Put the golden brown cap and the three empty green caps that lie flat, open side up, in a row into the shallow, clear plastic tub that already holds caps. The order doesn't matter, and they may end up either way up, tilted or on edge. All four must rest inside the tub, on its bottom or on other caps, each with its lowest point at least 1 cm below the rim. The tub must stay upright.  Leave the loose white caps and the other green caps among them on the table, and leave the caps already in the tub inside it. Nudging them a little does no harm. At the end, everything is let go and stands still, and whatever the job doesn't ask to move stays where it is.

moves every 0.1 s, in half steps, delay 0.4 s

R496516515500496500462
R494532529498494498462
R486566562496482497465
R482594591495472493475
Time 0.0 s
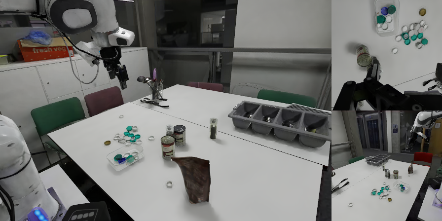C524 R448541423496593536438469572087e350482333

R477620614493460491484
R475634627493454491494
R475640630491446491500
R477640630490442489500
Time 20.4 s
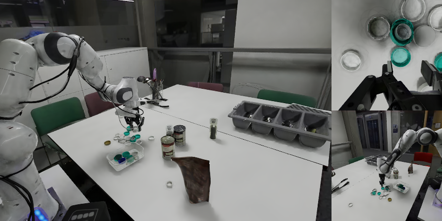C524 R441638498498600502407497537049e393502416

R500496498
R500494498
R499496496
R499496496
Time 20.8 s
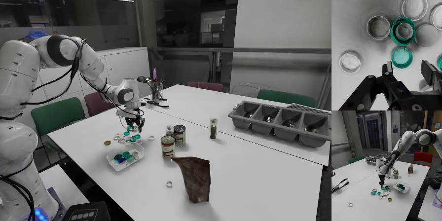C524 R441640499498600501407498538049e394504417

R499496496
R499496496
R499496496
R499496496
R499512496
R499526496
R499536496
R500544498
R500544500
R503542506
R503538510
R504536512506500497500
R504534514506500497500
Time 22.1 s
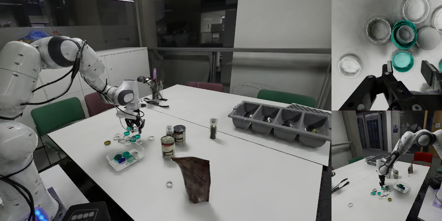C524 R441643497497600499407498538049e394505418

R504532514506500497500
R502526514
R502520516
R502516516
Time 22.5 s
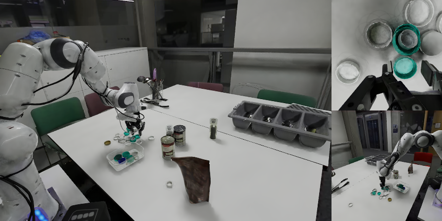C524 R441647496498600499407498538049e394507419

R502514516
R500514514
R499512510
R499506508
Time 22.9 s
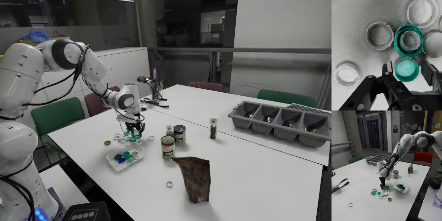C524 R441648496498600499407499538049e395508420

R501502504
hold
hold
hold
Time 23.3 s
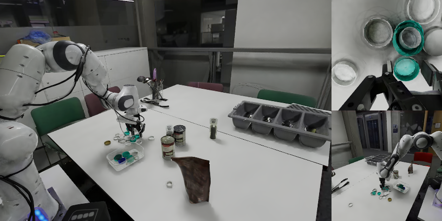C524 R441650498499600501407499537049e395509421

hold
hold
hold
hold
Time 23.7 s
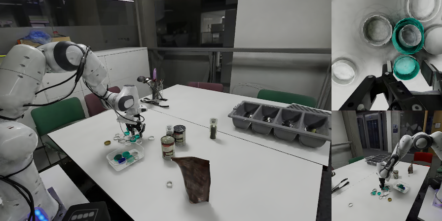C524 R441650498499600501407499538049e395509421

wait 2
R498496498500500500460
R500496498500500500460
R500494498500500500460
R500494498500500500461
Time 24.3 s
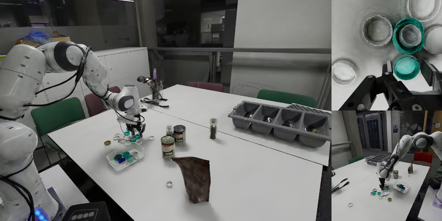C524 R441650498499600501407498538049e395509421

R500474498500500500461
R500452498500500500461
R498408486498504500490
R498370472498506500490
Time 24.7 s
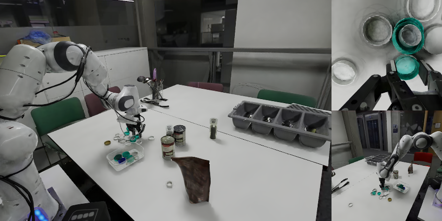C524 R441650498499600501407498538039e395509420

R499364419496514501490
R501374371496522501490
R500416318494528501490
R496454287494532501490
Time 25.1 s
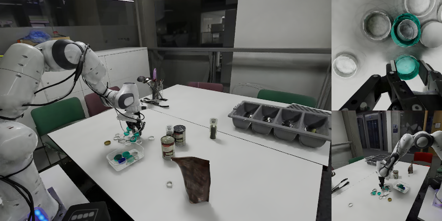C524 R442642500499600503408498539039e394505417

R493490281496530501490
R494510289498530500490
R490536332500522498490
R489552374502516498490
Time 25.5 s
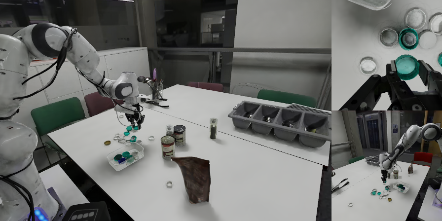C524 R444628483498600502413497550039e391493405

R486560429502508498490
R489564465
R494562489
R500564498
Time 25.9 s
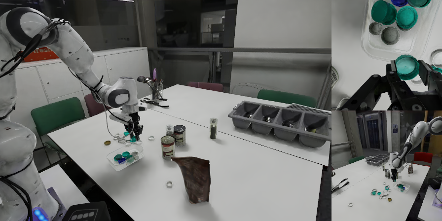C524 R445632457498600500421498561039e390487396

R504548499
R506530499
R508512503
R509502505
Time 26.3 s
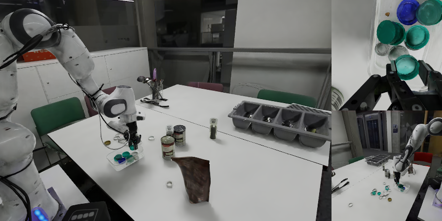C524 R443641453498600501423498563039e392488398

R509500507
R509500505
R506500503
R504502501
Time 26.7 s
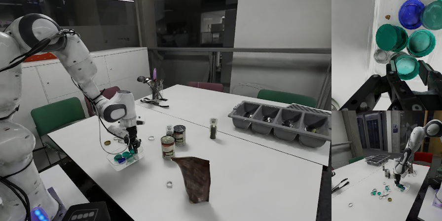C524 R443645452498600500423499563039e393490401

hold
hold
hold
hold
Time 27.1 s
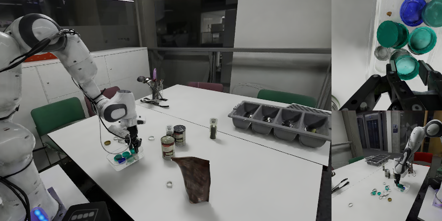C524 R444644452499600501422498562039e393490401

hold
hold
hold
R500498500500500500514
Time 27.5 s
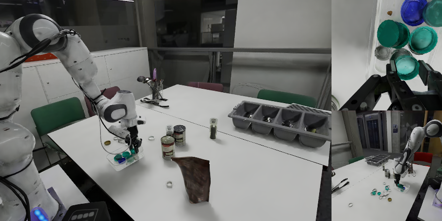C524 R444645452499600501421498562039e393490401

R500496500500500500511
R500478500500500500511
R500458500500500500506
R497426506
R491400509
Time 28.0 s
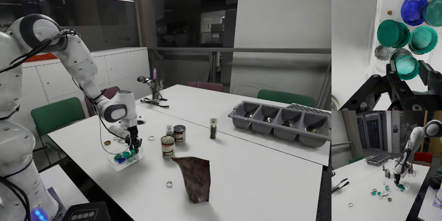C524 R444645453499600501421498562044e393490401

R473396542498494502500
R456404575496490501500
R436434611496484501500
R427462635494480499500
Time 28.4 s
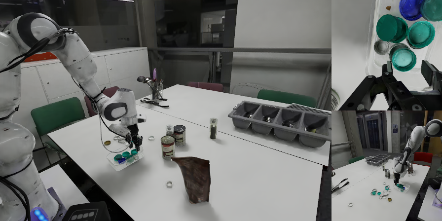C524 R445640455499600503421497561050e392488399

R425488647492478499500
R432506652492478497500
R440526653490478497500
R448538654490480497500
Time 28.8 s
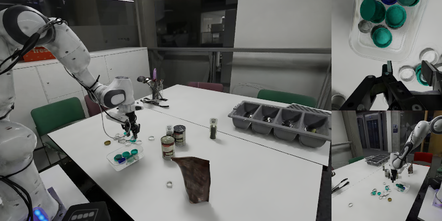C524 R438627470498600505416495555050e388486397

R458552637489484495500
R466564622491486495500
R481568583491492495500
R493566551491496495500
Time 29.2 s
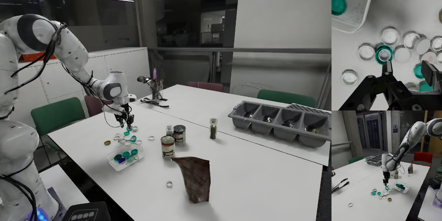C524 R426628494497600505410495543050e386492406

R505544522491500495500
R509522509491500495500
R508506501493502495500
R506496497493502495500
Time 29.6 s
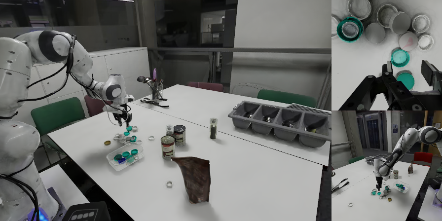C524 R420637509496600505407494537050e386501417

R505496493493502495500
R505496491493502495500
R503498492493502495500
R501498494496500497500
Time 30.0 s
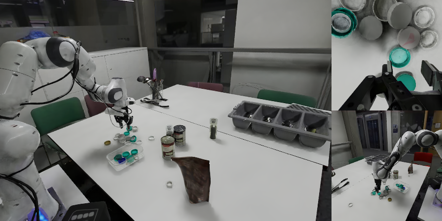C524 R420640511496600504407495537050e387505420

R501498496
hold
hold
hold
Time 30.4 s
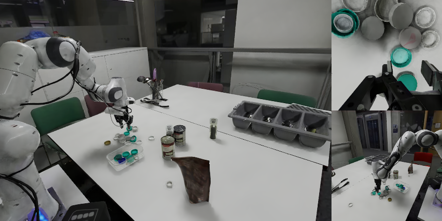C524 R421640510498600502407497538050e387505420

hold
hold
hold
R500516498
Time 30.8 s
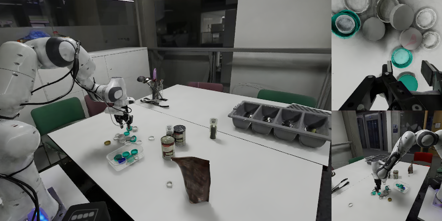C524 R421640510498600501407498538050e387505420

R500530498498500500500
R500540498
R500542502
R503540506
R503534510
R504530512
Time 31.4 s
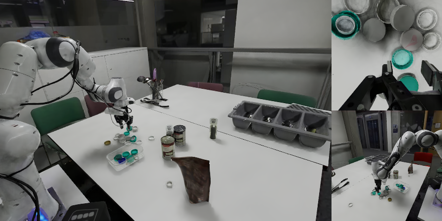C524 R421641509498600500407498538050e387506421

R504528514
R504528514
R504524514
R504520514
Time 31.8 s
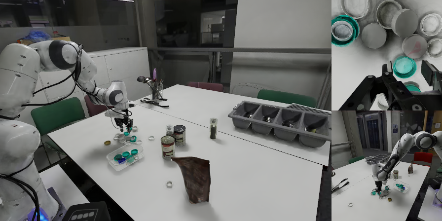C524 R421646508498600498407499537050e387508423

R504514514
R504510514
R502508514
R502508514
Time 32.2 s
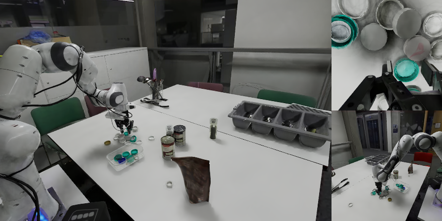C524 R421649508498600498407499537050e387510424

R501508510
R499506506
R499504504
hold
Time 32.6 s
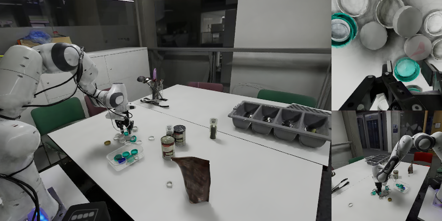C524 R421649509499600499407499537050e388510424

hold
R496498501
hold
hold
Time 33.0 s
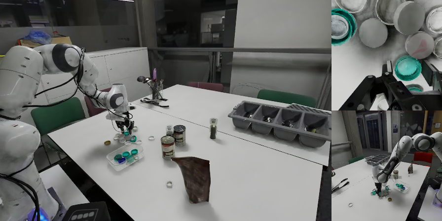C524 R422650510499600500407499537050e388511424

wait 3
R500498498500502500460
R500496498500502500460
R500496498500500500460
R500496498500500500461
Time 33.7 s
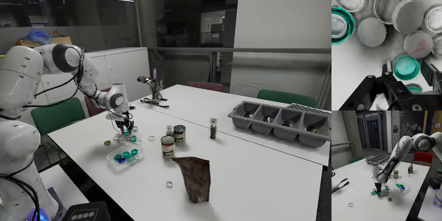C524 R421650510499600500407499537050e388511425

R500476498500500500461
R500458498500500500461
R503428490
R505402477
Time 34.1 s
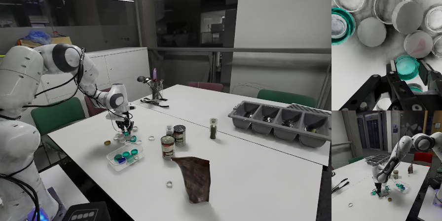C524 R421650510499600500407499538039e388511424

R519396429496504501490
R531400385494504501490
R545420343494506501490
R552436315494506501490
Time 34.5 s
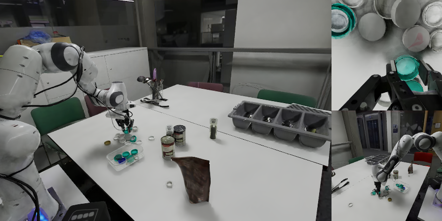C524 R422644512499600502407498538039e387507422

R552452303496504501490
R552462303498504500490
R549474310500504500490
R548484314502504500490
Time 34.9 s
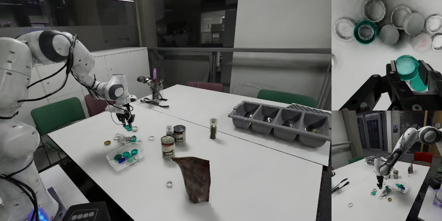C524 R429632498499600501410498543039e388497412

R539504337
R531520359502500500490
R516542405
R504556443
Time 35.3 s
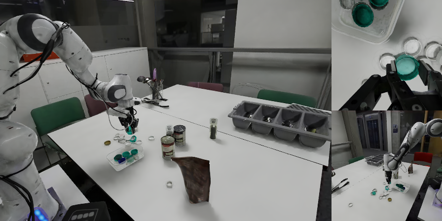C524 R439629472498600500412499547039e389488400

R497558474
R497560490
R500544498
R502526502
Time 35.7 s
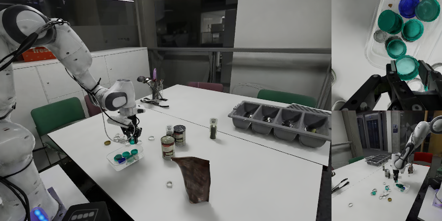C524 R443634455498600500413498549039e390486394

R504512501
R506502503
R507500505
R506500503
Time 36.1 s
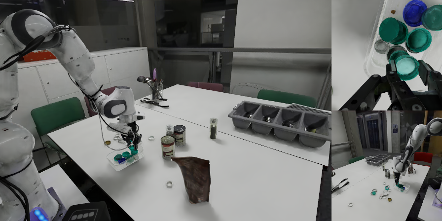C524 R442641453498600500413498549039e392488397

R504500503
R503500504
hold
hold
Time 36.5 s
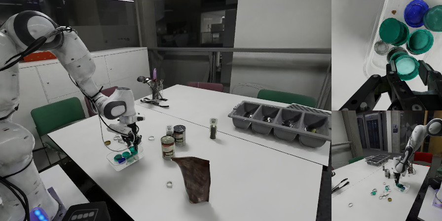C524 R443641453498600500413498548039e392488398

hold
hold
hold
R502500500500500500514
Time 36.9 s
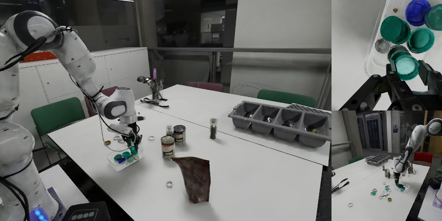C524 R443641453498600501412498547039e393488398

R500498500500500500511
R500478500500500500511
R500456498500500500506
R481434511
R460414517
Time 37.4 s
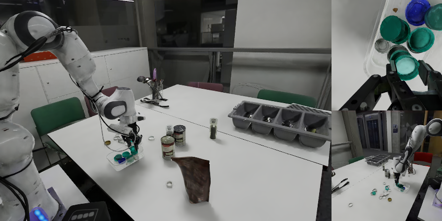C524 R443641454498600501412498547044e392488398

R415418542498496500500
R375432561496494499500
R345458575496492499500
R331482577494492499500
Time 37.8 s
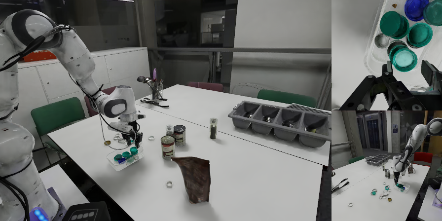C524 R443637456498600502412498547050e390487396

R334502575494492499500
R344514573494492497500
R370530570494494497500
R392546565494496497500
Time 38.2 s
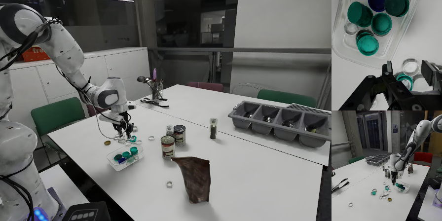C524 R424629470498600504409497542050e384484394

R430558548496498497500
R462562531495500495500
R490548515497502494500
R503528508497502494500
